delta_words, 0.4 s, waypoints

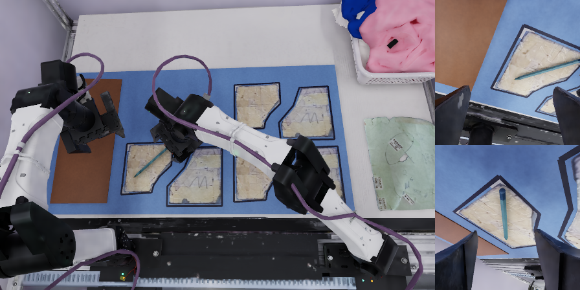R -191 792 275, -31 94 14, 65 32 -69, 61. L -338 719 274, -6 98 20, 91 -3 41, 88. Camera 849, -6 94 33, 100 7 0

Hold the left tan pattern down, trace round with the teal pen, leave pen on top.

R right 55 up 70 near 8 tipaway 2 ccw 1 tipleft 2 open 27 L down 1 tipaway 0 open 1
